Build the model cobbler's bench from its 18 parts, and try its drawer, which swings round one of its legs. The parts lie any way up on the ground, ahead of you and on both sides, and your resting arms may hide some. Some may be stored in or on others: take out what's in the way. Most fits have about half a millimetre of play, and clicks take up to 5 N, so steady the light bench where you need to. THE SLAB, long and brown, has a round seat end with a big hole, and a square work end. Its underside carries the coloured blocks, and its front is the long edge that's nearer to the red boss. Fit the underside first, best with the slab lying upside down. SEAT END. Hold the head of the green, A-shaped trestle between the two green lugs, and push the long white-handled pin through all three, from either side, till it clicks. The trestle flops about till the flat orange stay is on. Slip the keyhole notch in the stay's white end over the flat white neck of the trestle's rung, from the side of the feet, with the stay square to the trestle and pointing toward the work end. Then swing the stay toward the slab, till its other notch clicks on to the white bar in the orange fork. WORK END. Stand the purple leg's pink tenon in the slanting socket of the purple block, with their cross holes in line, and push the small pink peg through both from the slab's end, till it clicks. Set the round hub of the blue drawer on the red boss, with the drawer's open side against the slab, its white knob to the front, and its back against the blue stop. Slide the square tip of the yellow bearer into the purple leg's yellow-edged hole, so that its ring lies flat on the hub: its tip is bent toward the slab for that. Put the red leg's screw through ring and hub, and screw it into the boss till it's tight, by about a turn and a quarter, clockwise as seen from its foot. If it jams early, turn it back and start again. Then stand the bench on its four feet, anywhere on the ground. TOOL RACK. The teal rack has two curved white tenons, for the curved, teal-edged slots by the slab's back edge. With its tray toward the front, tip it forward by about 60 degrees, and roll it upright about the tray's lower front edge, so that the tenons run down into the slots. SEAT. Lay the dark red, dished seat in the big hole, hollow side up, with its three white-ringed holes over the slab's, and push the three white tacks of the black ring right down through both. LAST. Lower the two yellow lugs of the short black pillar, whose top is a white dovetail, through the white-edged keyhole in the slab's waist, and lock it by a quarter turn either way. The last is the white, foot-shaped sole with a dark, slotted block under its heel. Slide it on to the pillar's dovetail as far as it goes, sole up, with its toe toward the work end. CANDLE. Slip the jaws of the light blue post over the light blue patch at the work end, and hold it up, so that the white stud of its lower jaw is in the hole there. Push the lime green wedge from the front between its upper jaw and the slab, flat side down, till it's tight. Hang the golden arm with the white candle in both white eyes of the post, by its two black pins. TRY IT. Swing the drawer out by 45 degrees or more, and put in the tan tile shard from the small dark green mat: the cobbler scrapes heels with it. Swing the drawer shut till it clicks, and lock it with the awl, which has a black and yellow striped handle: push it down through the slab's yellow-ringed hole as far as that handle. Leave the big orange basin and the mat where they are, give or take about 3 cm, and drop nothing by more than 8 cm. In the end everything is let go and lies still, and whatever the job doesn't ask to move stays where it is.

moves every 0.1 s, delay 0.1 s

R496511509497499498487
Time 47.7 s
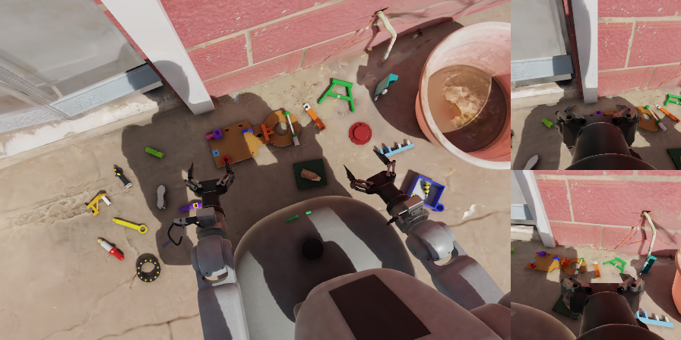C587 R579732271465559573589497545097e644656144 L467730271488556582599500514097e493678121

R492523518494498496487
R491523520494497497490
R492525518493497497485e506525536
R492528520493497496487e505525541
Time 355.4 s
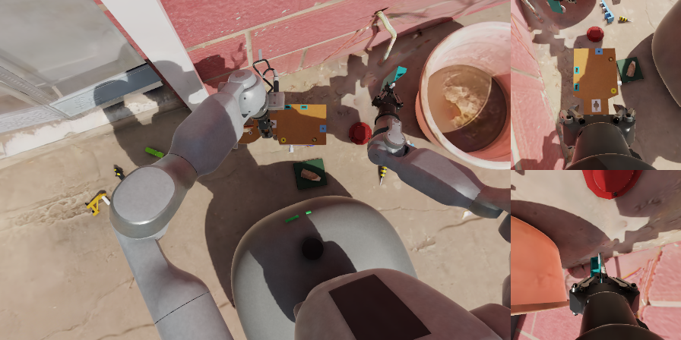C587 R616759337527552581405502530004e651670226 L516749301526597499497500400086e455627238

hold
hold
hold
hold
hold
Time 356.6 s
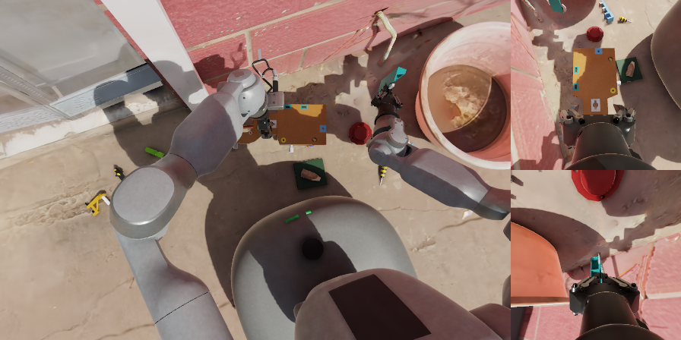C587 R611754335524556579406493533004e654668225 L515748301526597498497499400086e455628238

R476475492498503513497 L495499503500501501500
R478477495498502512497 L495499503
R477477495498502512497 L495499503499500502500
R475477492498503514497 L494500503
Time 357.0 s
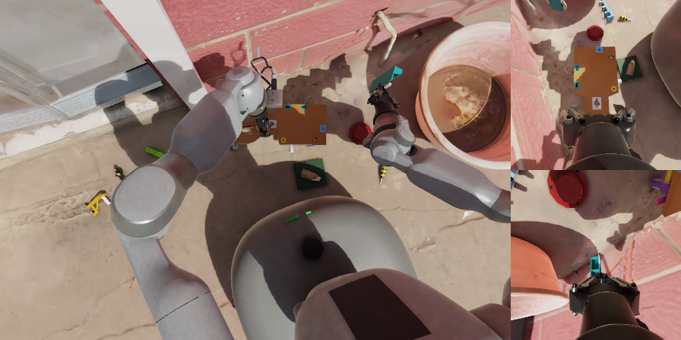C587 R603745332517562576410479538004e657666224 L514748302525597498497498400086e455628238

R478481494499502512497 L496500503e501504499
R478481494499502512497 L494500503e501504499
R474480492498504514497 L496499503499500500500
R479483495499503511497 L495499503
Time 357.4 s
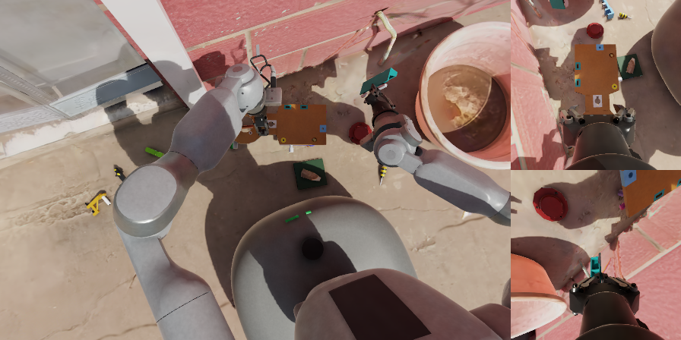C587 R594738329509567574417464542004e658665222 L512748303524597497497497400086e456628239

R477485494498502512497 L496499504499500501500
R472486490497503515497 L495499503
R478487495499502511497 L496499503
R477489494499503512497 L495500503500500501500
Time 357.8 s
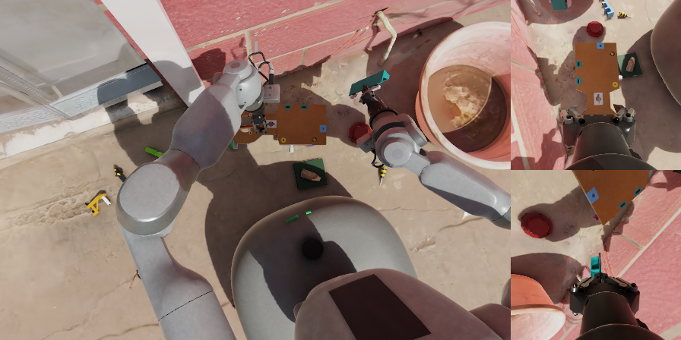C587 R585733326499570571426452547004e658666220 L511748304523597495496496400086e457628239

R472489491497504516497e491512487 L494500503499501502500
R465488489497504518497e487516483 L493499504
R465489490497504519497 L493498505499500502500e503505500
R465492489497504519497 L492499504e502506499
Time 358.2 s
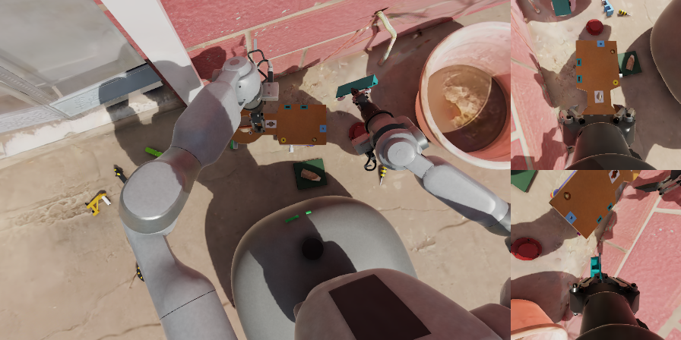C587 R573729322487571569440439552004e654670215 L509748304521598494495495400086e458628240

R467494490497505518497 L497499504
R466498489496505518497 L495500503499501501500
R466499489496504518497e476520474 L495500503
R467502489497505518497e474520470 L494500504499500502500
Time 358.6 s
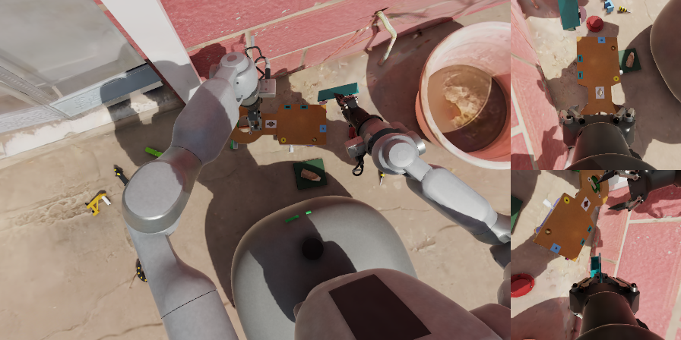C587 R560727317473570567460429558004e649676209 L507747306520598493495493400086e459629240

R466505489496505519497 L492500504
R467510488496505519497 L493499504499500501500
R469512489496505518497 L492499504499501501500
R471517488495504516497 L493499505499501502500
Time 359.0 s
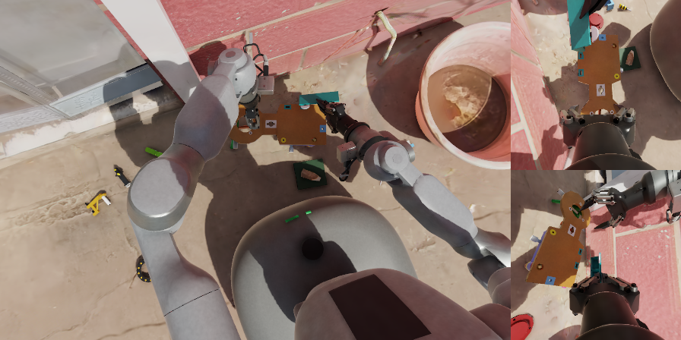C587 R546729313459563566484424563004e640682199 L505747306519598491495492400086e461629241

R476517491496504513497 L494499504
R482515493497503510497 L495499504e502504499
R489516496498502506497 L494499503e502505499
R496516499 L498499502499499500500
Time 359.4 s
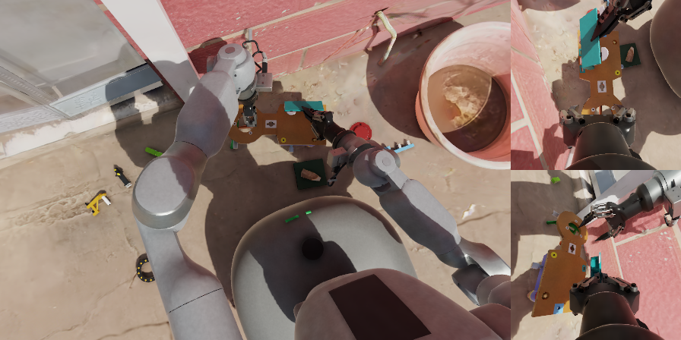C587 R538734310451558565500425566004e633685192 L503747308517598490494491401086e463630242

R498516499 L496500502
R498513498 L498500502
R498508498500500501497
R498507499e504499504 L498500501
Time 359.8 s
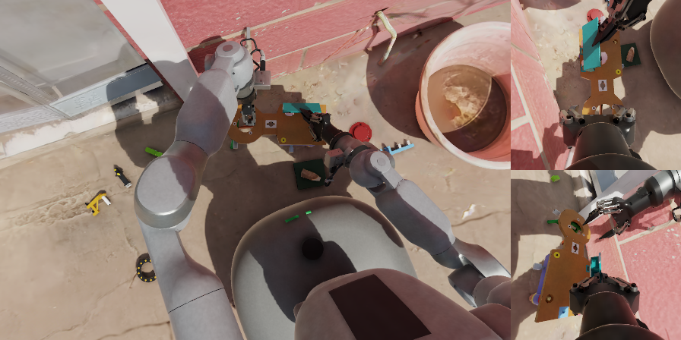C587 R537739310451558566501425567004e631686191 L502746308517598489495490401086e463630242

R499509499e504499505 L498500501499500501500
R500510500 L497500502
R500509500 L498501502
R499507500 L496501501
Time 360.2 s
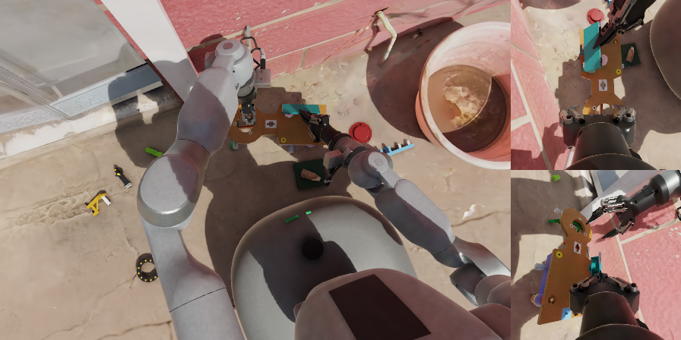C587 R537742310451557566502425567004e632685192 L501746309516598489495489401086e464630242

R499504500 L498501499
R498501500
R498500500
R498500500
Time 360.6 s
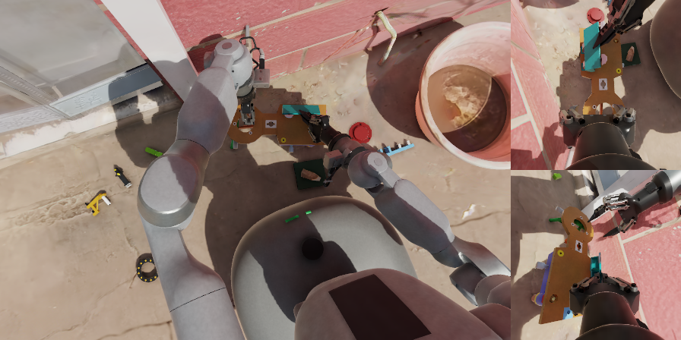C587 R537743310451558566501425567004e632685192 L501746309516598488495489401086e465630242

hold
hold
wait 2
R500502500
R501504499500500499497
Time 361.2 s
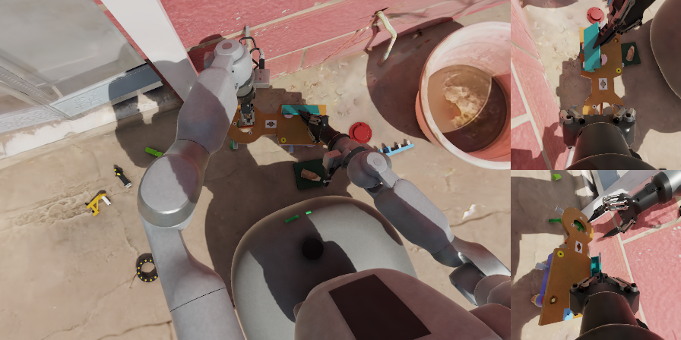C587 R537743310451557566502425567004e632685192 L501746309516598488495489401086e465630242

R501505499
R501505499
R501504500
hold
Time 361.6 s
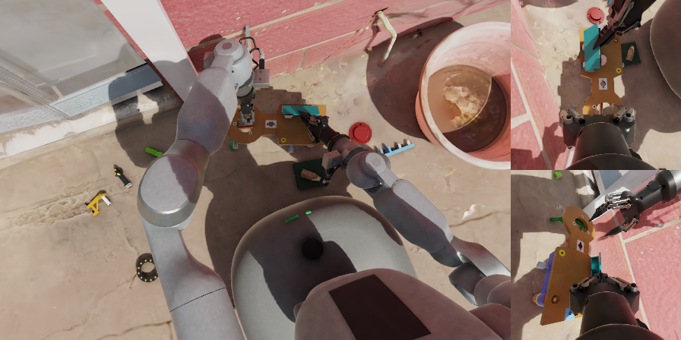C587 R537745309451558566501425567004e632685192 L501746309516598488495489401086e465630242

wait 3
R499501500
R499503500
R500504500
R501504500
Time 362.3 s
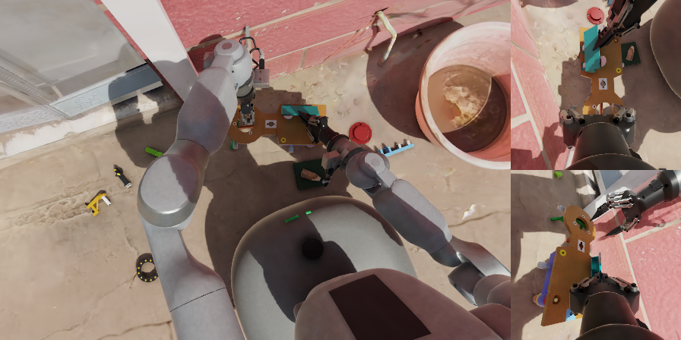C587 R537746309451558565501425567004e631686192 L501746309516598488495489401086e464630242

R501503500
R500504500
R500503500497500500497e504499508
R500502501495500500497e505499512
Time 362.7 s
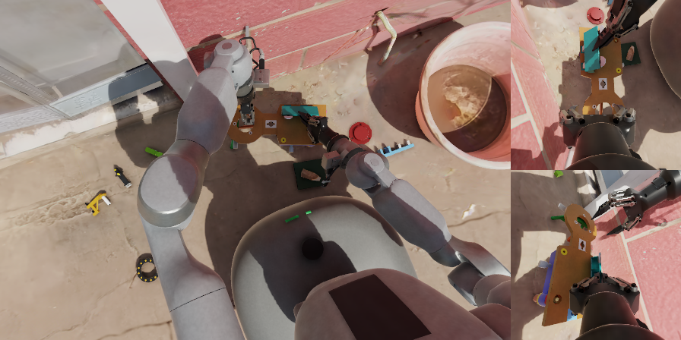C587 R537747310451558565501426567004e631686193 L501746309516598488495489401086e464630242

R501501502493500500497
R501501502492500500497
R501501503491500500497
R501501503490500500497
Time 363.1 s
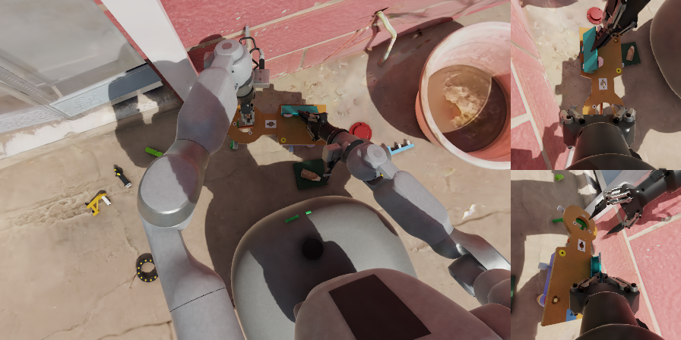C587 R537747311451565558502434575004e631686199 L501746309516598488495489401086e464630242

R501501503490500500497
R501501503490500500497
R501501501494500500497
hold
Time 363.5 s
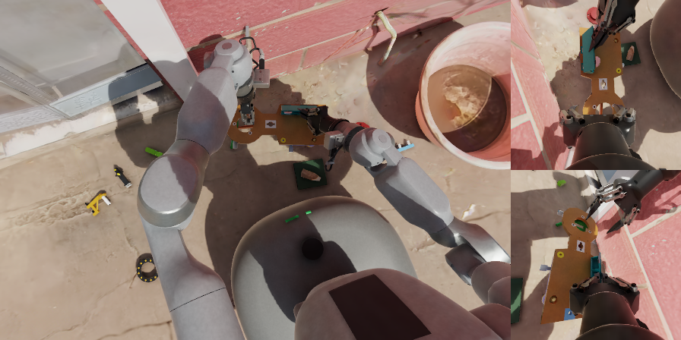C587 R537747312451572550502444583004e630686204 L501746309516598488495489401086e464630242

R502502499
R502502499
R501502499
R501501499
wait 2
R501502501495500499497
R501502503490500499497
R501502504489500500497
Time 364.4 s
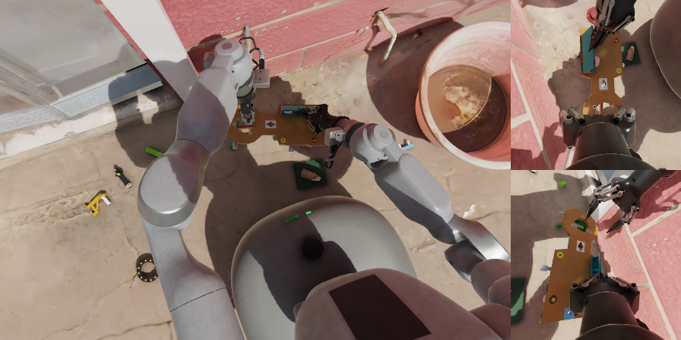C587 R537747312451574546502448585004e630686207 L501746309516598488495489401086e464630242

R501503504489500500497
R501503504488500500497
R501503504488500500497
R501503504488500500497
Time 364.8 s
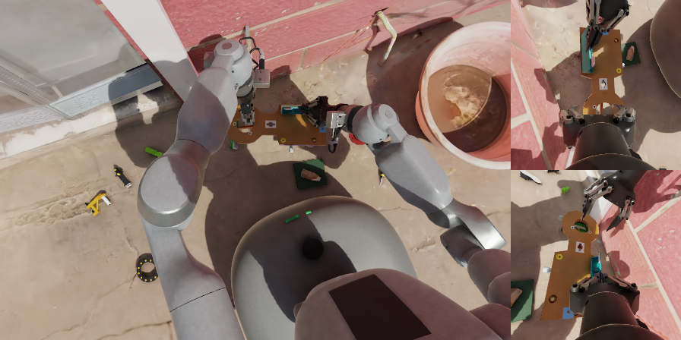C587 R537748314450580533502462593004e627686216 L501746309516598488495489401086e464630242

R501504503488500499497
R501504503488500499497e486498521
R500504503488500500497e485498521
R499504503488501500497
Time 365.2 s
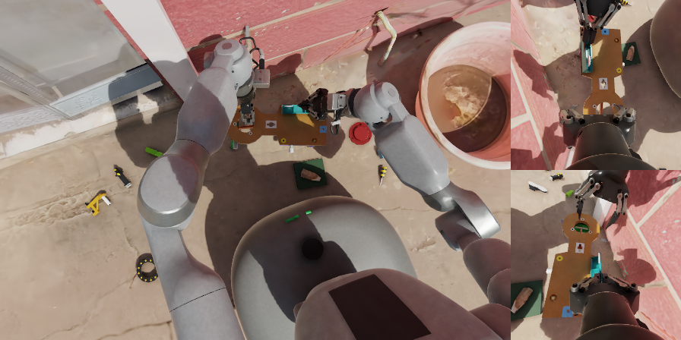C587 R537748315450585517501481598004e623684226 L501746309516598488495489401086e464630242

R500504503488501500497
R499504503488500500497
R499505503488500500497
R499504501492500500497
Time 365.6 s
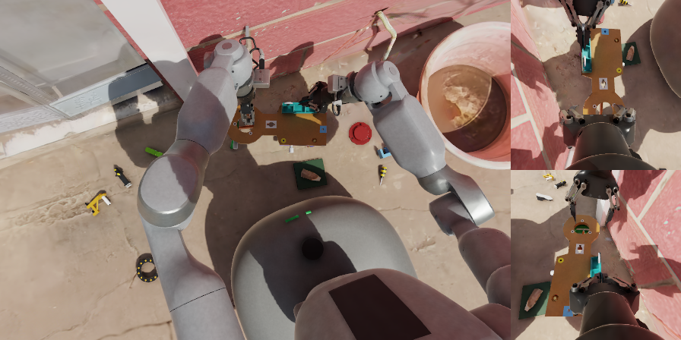C587 R537749317450587505502495600004e619682234 L501746309516598488495489401086e464630242

R499502500e501496508
R499502499e504498503
R500502499
hold
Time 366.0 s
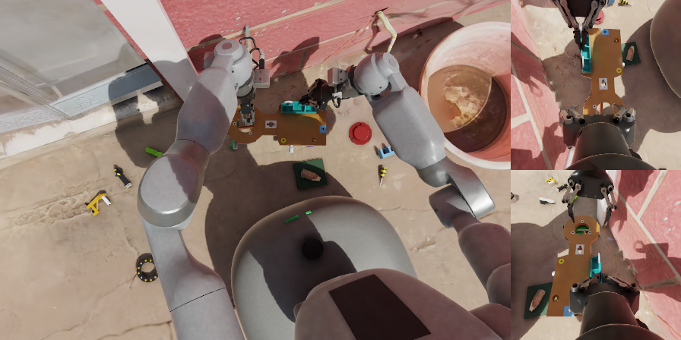C587 R537750317450586501502500600004e618680237 L501746309516598488495489401086e464630242

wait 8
R500501499500500499515
R500501499500500499515
R499500499500500500512
R499497502
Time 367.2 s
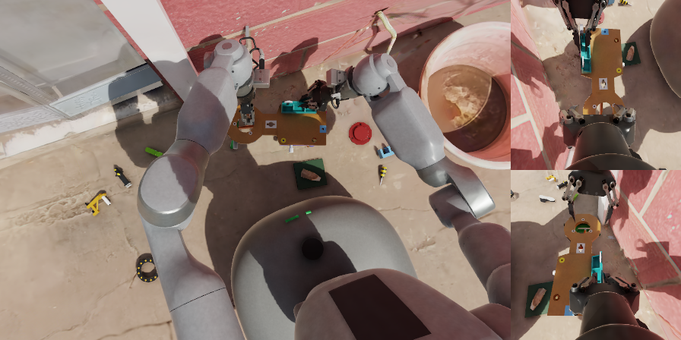C587 R537751316451587500502500600015e618680238 L501746309516598488495489401086e464630242

R499497502
R499498501
R499498501
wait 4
R502497500 L507492489498497496500
R504493500 L513485478496494492500
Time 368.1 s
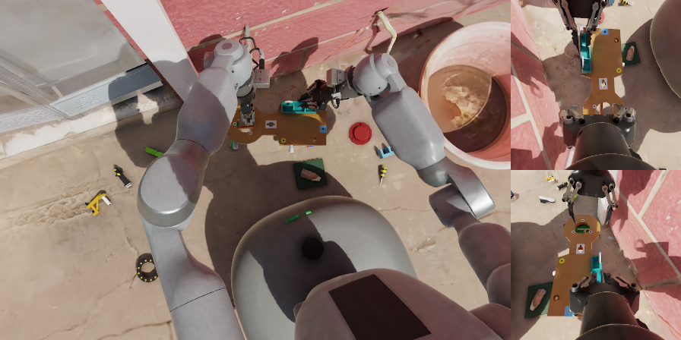C587 R537750316450587501502500600017e618680238 L501746308517598488496488401086e463630242

R506493500 L515482478496494491500
R508491501 L518481477496494490500
R510488500e516494504 L520480474495493488500
R509489501e517493505 L515483478496493490500
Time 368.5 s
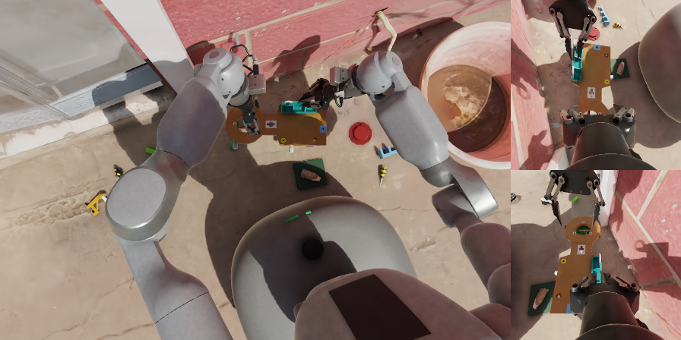C587 R538746316450587500502501600017e620680238 L506740299530594484504482402086e453629236

R515486502 L518483474495492489500
R517481500 L522479469494491487500
R523484501 L519479468494490486500
R527491501 L519479470494491486500
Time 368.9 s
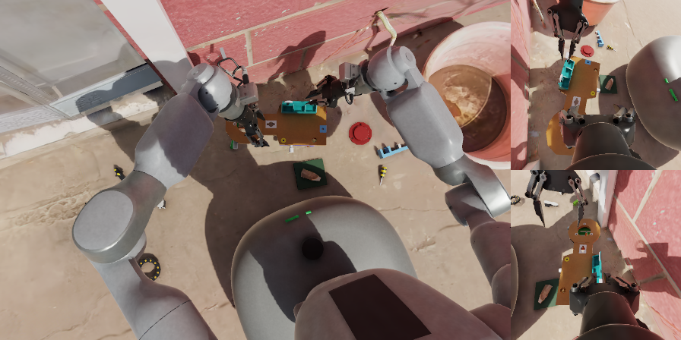C587 R543740316450587500502500600017e627677239 L512732288547586482514473405086e442629228

R520497501e522490502 L512487480496495491500e485499484
R522499501e525487502 L512487482497494491500e485499483
R531501500 L513483477495491488500
R537504499501499498500 L512483472493489486500
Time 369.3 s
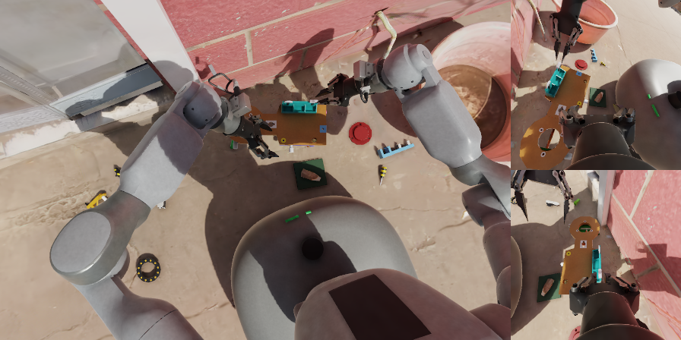C587 R551738316450586501502500600017e635674238 L517726279562577483519464409086e434630219

R534504498501498498500 L513483473494489485500
R528507496501497496509e523486501 L512483475494490485505
R524510495501496495509e521484504 L510485476494490486505e486504471
R524514492502494492514 L510486479494489486500e488503472
